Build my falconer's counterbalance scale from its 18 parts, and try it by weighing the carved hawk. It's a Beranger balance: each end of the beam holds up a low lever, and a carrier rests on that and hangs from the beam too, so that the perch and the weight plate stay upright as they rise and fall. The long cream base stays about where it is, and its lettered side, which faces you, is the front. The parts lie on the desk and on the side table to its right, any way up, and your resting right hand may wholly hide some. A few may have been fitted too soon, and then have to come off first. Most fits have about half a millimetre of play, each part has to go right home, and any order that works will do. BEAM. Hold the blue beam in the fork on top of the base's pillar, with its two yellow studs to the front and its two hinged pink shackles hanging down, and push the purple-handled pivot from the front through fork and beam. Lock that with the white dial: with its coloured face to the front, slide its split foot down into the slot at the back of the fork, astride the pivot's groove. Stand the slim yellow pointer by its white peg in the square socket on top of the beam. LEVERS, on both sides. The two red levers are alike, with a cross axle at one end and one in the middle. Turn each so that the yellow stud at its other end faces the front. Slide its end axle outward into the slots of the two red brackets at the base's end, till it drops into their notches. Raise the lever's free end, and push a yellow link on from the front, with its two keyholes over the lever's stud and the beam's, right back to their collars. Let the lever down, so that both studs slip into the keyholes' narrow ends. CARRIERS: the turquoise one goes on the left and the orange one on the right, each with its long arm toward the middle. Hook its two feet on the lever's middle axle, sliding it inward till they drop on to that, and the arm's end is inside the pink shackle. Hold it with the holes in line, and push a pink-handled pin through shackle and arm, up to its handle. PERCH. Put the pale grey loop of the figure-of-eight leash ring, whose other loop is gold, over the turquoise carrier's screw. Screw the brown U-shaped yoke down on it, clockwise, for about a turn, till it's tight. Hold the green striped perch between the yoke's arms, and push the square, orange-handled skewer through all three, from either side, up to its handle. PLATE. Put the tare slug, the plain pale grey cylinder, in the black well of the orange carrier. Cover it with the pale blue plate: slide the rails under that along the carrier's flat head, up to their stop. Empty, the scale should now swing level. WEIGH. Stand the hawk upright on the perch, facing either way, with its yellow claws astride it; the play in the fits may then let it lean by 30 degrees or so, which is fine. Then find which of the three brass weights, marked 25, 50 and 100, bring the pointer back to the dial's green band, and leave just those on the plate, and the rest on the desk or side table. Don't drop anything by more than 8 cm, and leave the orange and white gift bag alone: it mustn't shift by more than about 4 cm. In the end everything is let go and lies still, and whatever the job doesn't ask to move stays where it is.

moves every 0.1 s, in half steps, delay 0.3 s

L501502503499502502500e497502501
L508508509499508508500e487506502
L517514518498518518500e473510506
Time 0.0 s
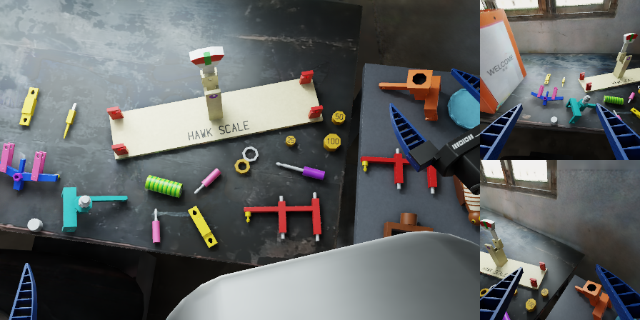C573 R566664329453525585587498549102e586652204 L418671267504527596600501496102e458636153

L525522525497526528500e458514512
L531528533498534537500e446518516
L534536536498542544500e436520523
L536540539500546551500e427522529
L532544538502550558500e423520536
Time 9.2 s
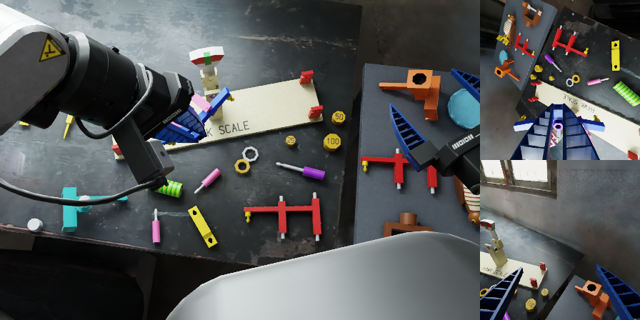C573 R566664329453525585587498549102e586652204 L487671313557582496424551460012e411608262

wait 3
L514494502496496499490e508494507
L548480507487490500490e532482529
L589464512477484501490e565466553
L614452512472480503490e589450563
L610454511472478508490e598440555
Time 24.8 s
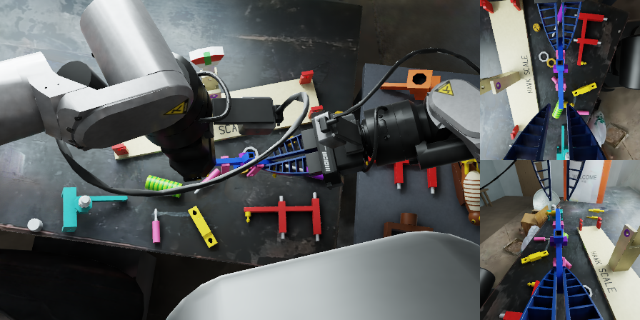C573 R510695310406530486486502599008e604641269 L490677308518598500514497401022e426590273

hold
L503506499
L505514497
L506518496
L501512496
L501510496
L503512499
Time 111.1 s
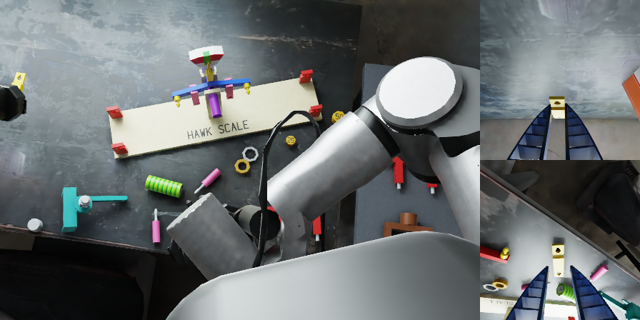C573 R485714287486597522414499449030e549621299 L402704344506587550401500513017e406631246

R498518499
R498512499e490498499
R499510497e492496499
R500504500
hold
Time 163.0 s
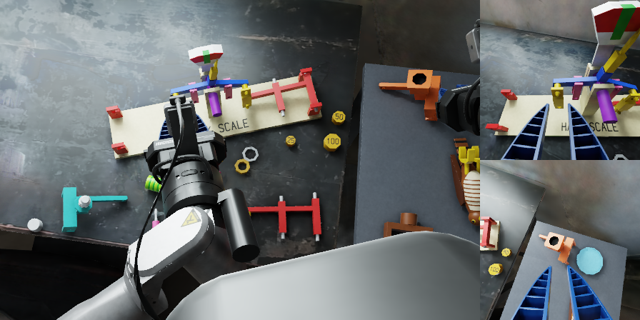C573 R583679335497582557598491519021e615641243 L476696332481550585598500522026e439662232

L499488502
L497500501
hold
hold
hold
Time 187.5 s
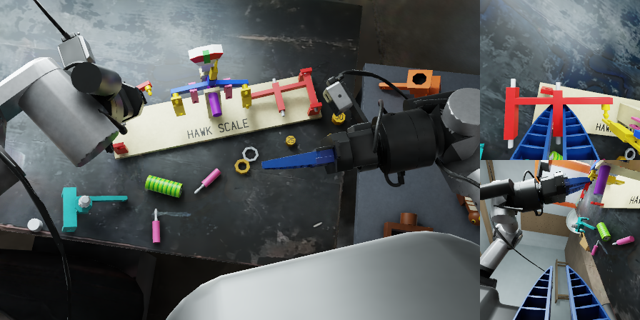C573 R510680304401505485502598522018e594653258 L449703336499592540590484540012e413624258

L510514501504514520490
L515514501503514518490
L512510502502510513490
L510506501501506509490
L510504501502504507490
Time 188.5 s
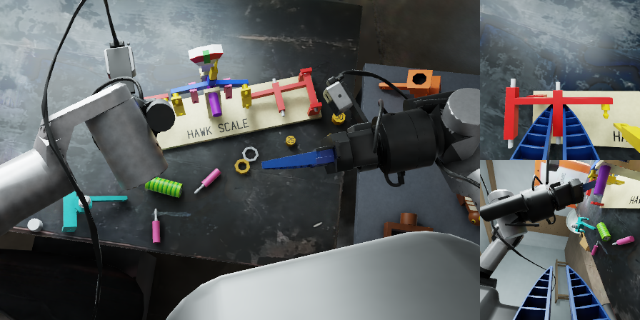C573 R510680304401505485502598522018e594653258 L453709337484587546597506522012e421627262

L506500502
L506500500
L508500501
L508500501
L510498501
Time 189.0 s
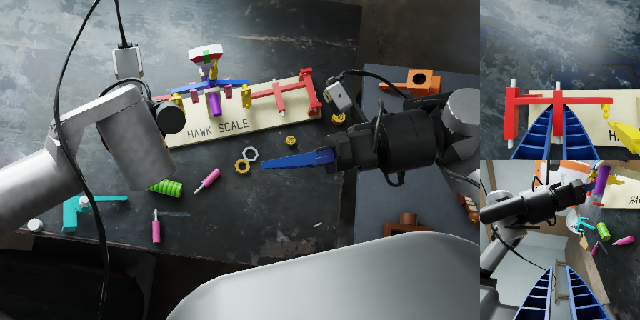C573 R510680304401505485502598522018e594653258 L455710338483587547597507522012e422628263

L509500499
L510500501
L510500501
L508498501
hold
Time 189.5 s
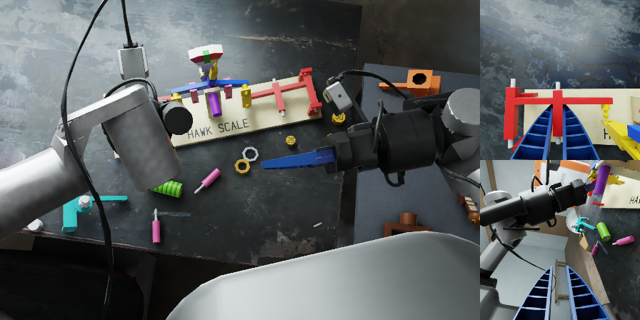C573 R510680304401505485502598522018e594653258 L457710338483587547597507522012e424628264

hold
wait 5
L501500496
L501500492
L501500492
L497502491
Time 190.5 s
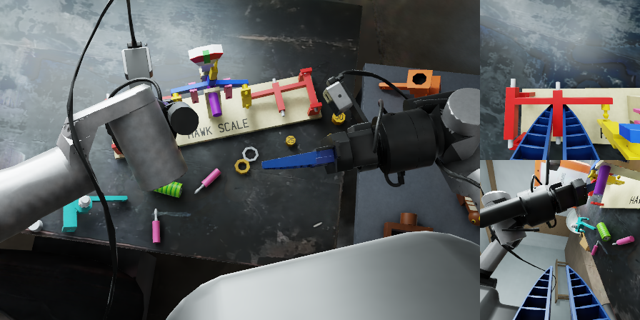C573 R510680304401505485502598522018e594653258 L459710338483587547597507522012e425629264

L499502491
L497502491
L497502491
L497502489
L499502489
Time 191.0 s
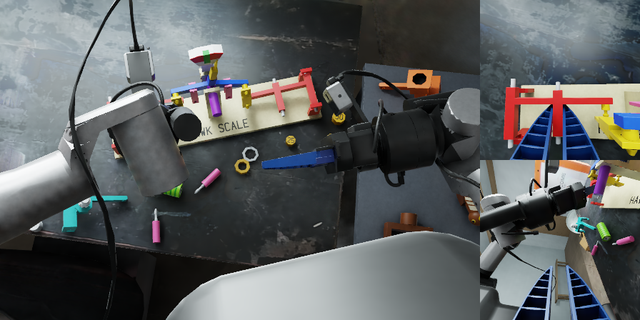C573 R510680304401505485502598522018e594653258 L460709336483587547597507521012e424629264

L499502491
L497502491
L496502492
L497504495
L497504497
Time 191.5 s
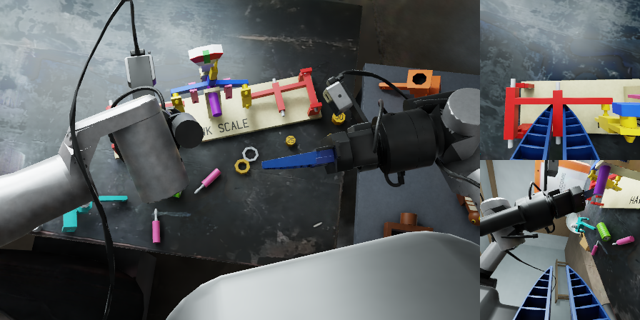C573 R510680304401505485502598522018e594653258 L460709334483587547597507521012e423629264

L497506497
L499506497
L499506497
L499504497
L498504499
L498504499
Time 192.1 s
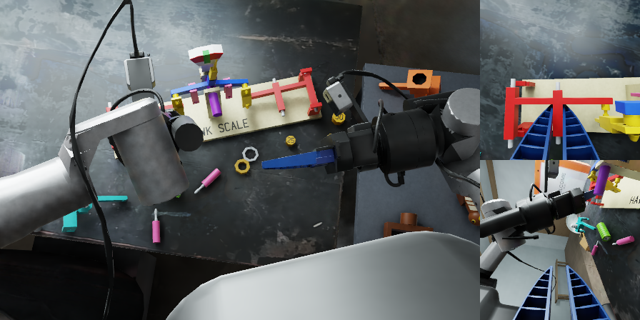C573 R510680304401505485502598522018e594653258 L460709333483587547597508521012e423629263

L498504499
hold
hold
hold
hold
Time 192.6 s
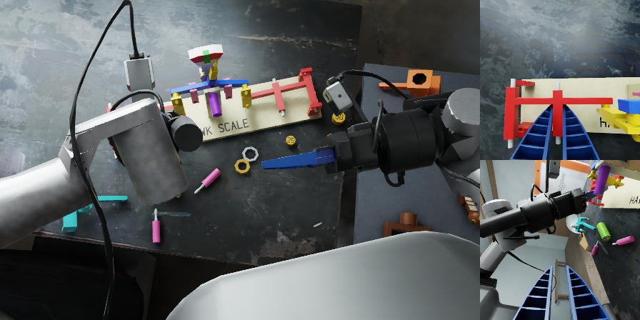C573 R510680304401505485502598522018e594653258 L460710333483587547597507522012e423629263

L506500502501500503490
L511500506
L511500506501502504490
L508498507
L509498505500500500490
L509498505
L507496504
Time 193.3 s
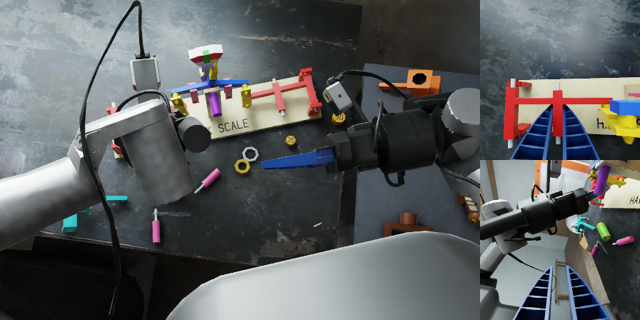C573 R510680304401505485502598522018e594653258 L461711334482586547597509521012e425630264

L511496504501500496490
L511498504502500494490
L510500503502500492490
L508500502502500492490
L503502503501498490490
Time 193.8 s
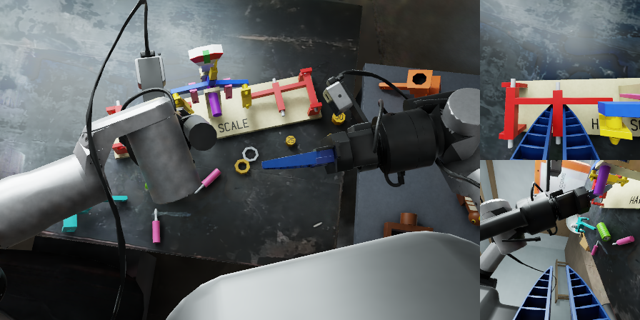C573 R510680304401505485502598522018e594653258 L464711335483586547597508521012e426630265

L502506501502498486490
L498508499503498484490
L498508499503500484490
L497504501502500488490
hold
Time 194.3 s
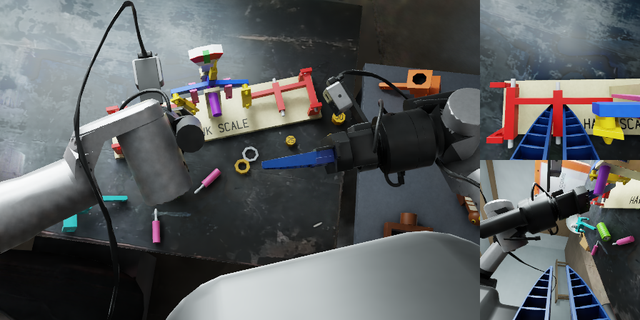C573 R510680305401505485502598522018e594653258 L466712335491587549598498521012e424631263

hold
hold
hold
hold
hold
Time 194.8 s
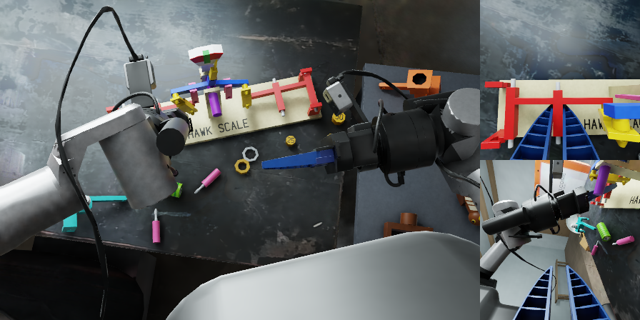C573 R510680305401505485502598522018e594653258 L465713335496586550597492521012e421631260

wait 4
L501500498502504501490
L499500496502510501490
L497502495499508502490
L495502496
L496500499
L494500500501502503490
L496500499
L498500499
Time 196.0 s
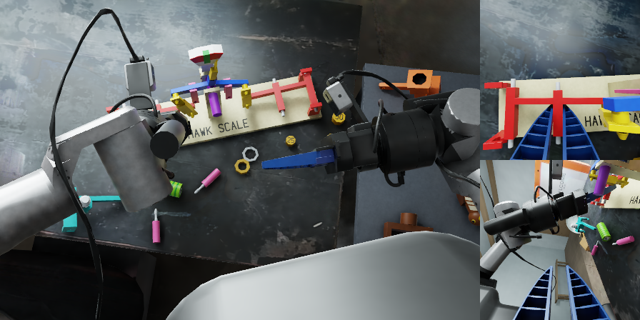C573 R510680305401505485502598522018e594653258 L465713335498586550598492517012e419631259

L499500497
L499502496
L499502496
L499502496
L496500499499496502490
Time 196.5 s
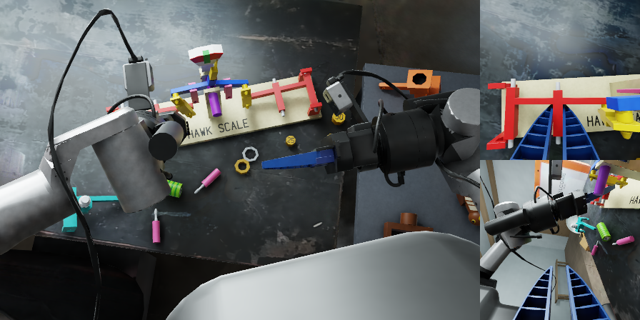C573 R510680305401505485502598522018e594653258 L464712334498586551598493516012e419631259

L496502501499494502490
L497502501499494502490
L499500502500494500490
L497500501
L496500501
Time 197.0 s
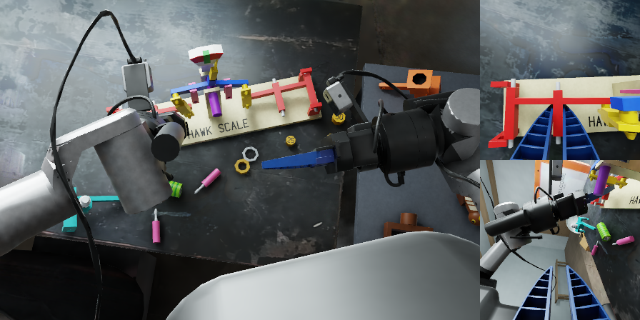C573 R510680305401505485502598522018e594653258 L464713334496586551598493519012e419631259

L494500500499500502490
L492500499499498504490
L490500499
L494500500
L494500500
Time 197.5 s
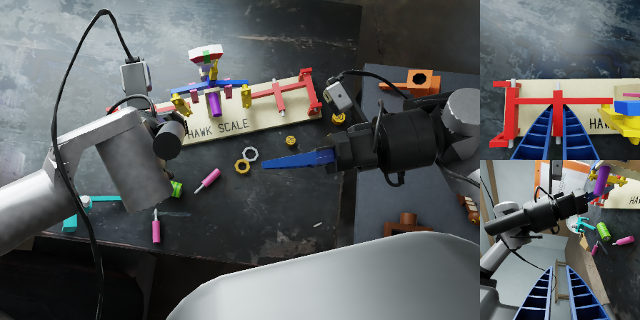C573 R510680305401505485502598522018e594653258 L463713334494586550598494521012e420631259

L492500499
L492502499
L494502498
L498502499501502496490
L498504499502502492490
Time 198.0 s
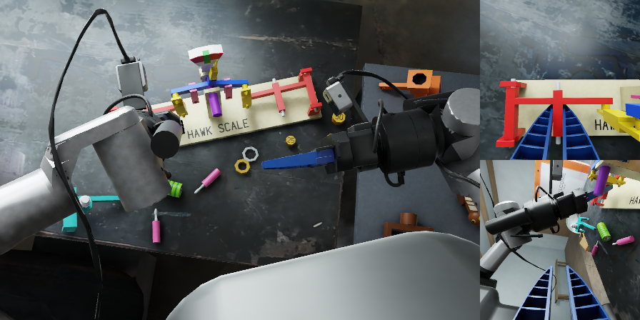C573 R510680305401505485502598522018e594653258 L461713334493586550597495522012e419631259

L496504499
hold
hold
hold
L500500500
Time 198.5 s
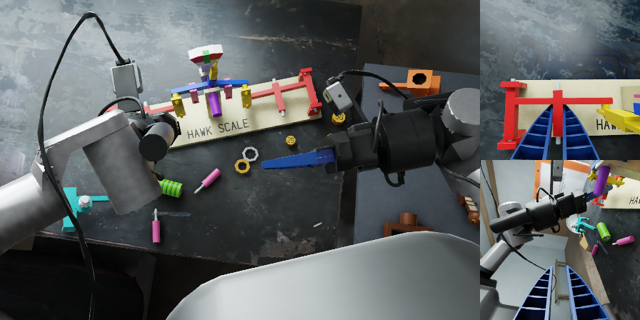C573 R510680305401505485502598522018e594653258 L460713334497586551597491521012e417631258

hold
hold
hold
L500500500500500500514
L500500500500500500510
L500500500500500500508
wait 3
L500490494
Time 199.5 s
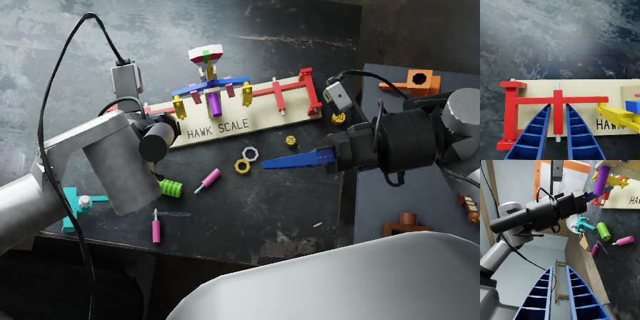C573 R510680305401505485502598522018e594653258 L460713334497586551597491521021e417631257

L501480490
L502464480
L504452476
L502466486
L503486499
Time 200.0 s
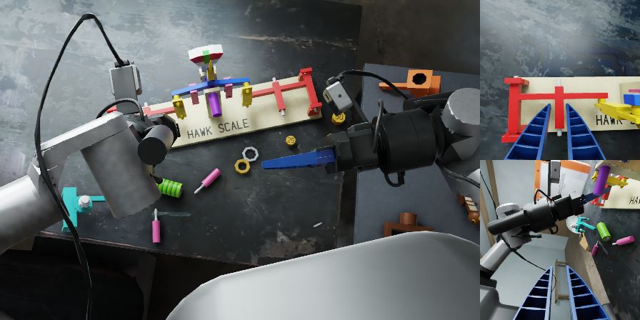C573 R510680305401505485502598522018e594653258 L460711332496586551597492521021e416630257

L500498500
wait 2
L500462500
L500428500
L502442507
L503480505
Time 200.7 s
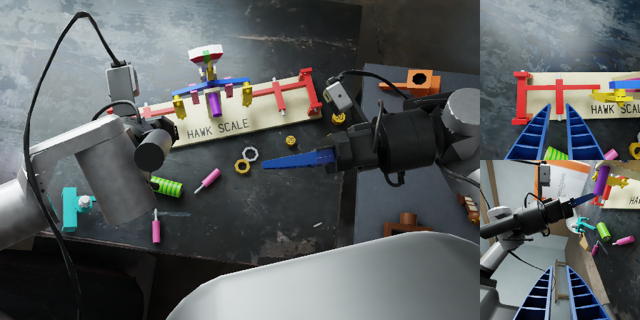C573 R510680305401505485502598522018e594653258 L460706329497586551597491521021e413628256

hold
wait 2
L499514477497502503500e497510491
L502544423493508508500e489532469
L508570358488516511500e480556439
L515574311484518510500e477568415
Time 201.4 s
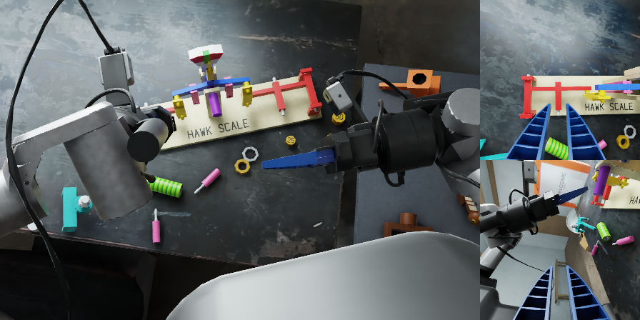C573 R510680305401505485502598522018e594653258 L460697329496586551597492521021e411625256

L521552305485516506500e480566405
L525526333487510500500e486552413
L519510390492504498500e492530441
L508502454e496510473
L501500490
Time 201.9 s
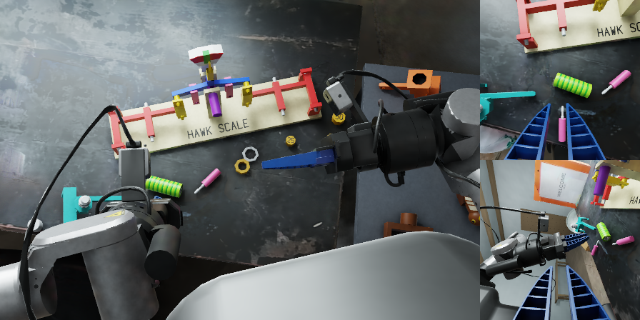C573 R510680305401505485502598522018e594653258 L463709293495590544600501509021e407636241

L498500499
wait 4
L499512504500500500505
L499522510500502500505
L499528510
L501528511
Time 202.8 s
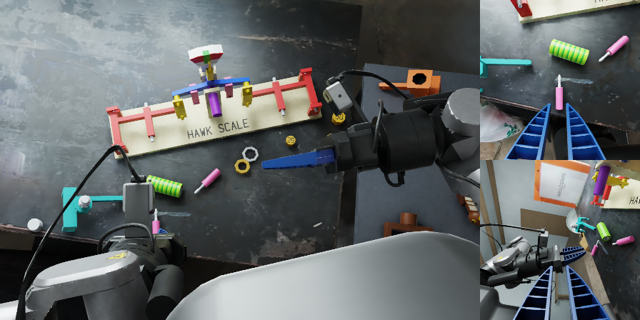C573 R510680305401505485502598522018e594653258 L465710283497591542600500508022e407640235

L501526509
L501522509
L504518508
L503514505
L503510503
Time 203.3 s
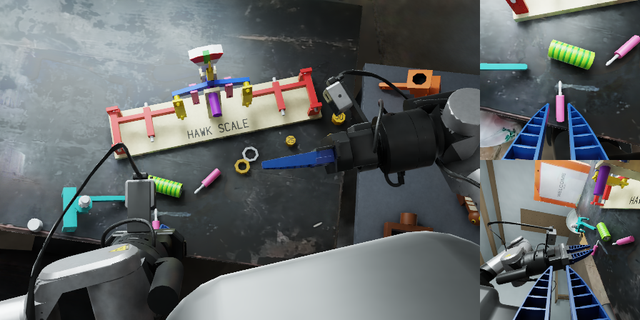C573 R510680305401505485502598522018e594653258 L464716286497591542600500508025e407641235

L501508503
L504506501
L502502501
L504502499500500500475
L503500499500500500475
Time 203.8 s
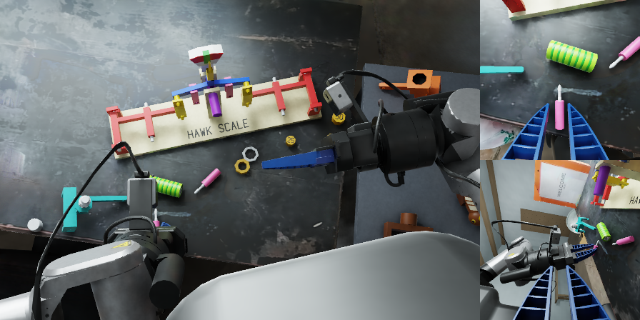C573 R510680305401505485502598522018e594653258 L464719287496591542600500508025e408642235

L503500499500502500486
L500502500500500500490
L500500500500500500490
L500500500500500500490
L500490500
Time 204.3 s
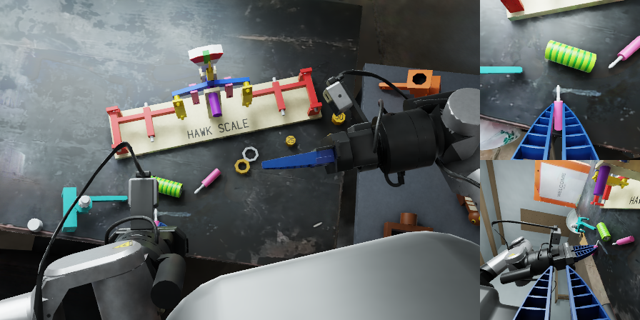C573 R510680305401505485502598522018e594653258 L465719287497591542600500507011e408642235

L500480500
L499458502
L500442506
L501434509
L499434508
L500458506
L500484506
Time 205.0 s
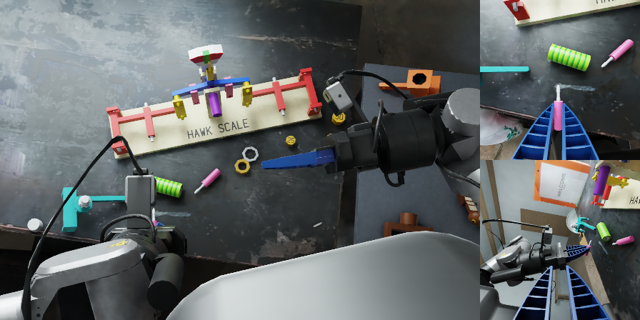C573 R510680305401505485502598522018e594653258 L465711286497591541600501507011e407640236

L499496504
L499498504
L499496504
L499496504
hold
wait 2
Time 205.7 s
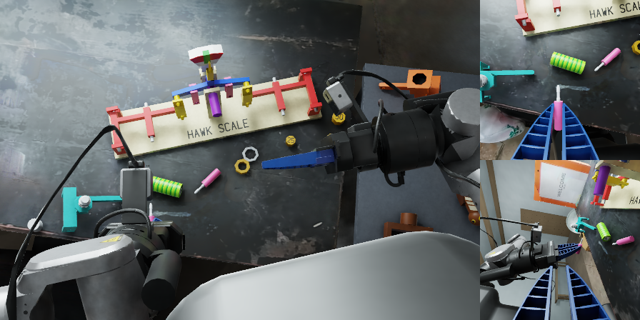C573 R510680305401505485502598522018e594653258 L465705287497591542600500507011e406637238

R489496501516502497507
R481492500532504492507
R475486498539506491505
R473484498539506491500
R470482496539504491500
R470480496541504490500
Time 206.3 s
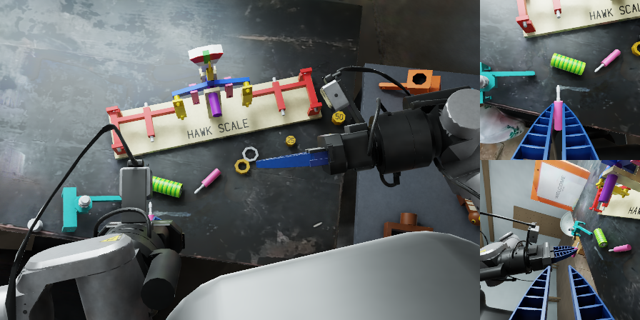C573 R507680305401511489506593535025e595654255 L465704287497591542600500507011e406637238

R470482496541504490500
R468482494539504491500
R470484495539504491500
R471484493539504491500
R475486494539504491500
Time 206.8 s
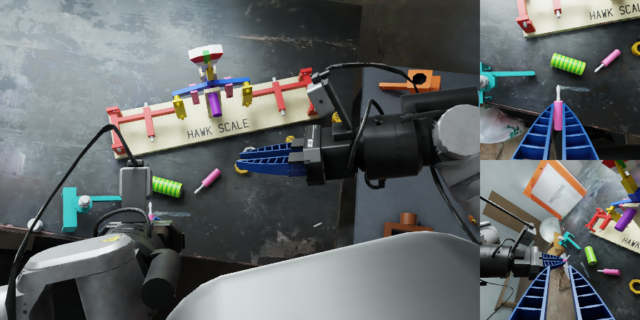C573 R501676305402522499516576563026e597654249 L465704287497591542600500507011e406637238

R475488492539504491500
R480492491537504491500
R482494490536504493500
R488496492538504493500
R492498491539506491500
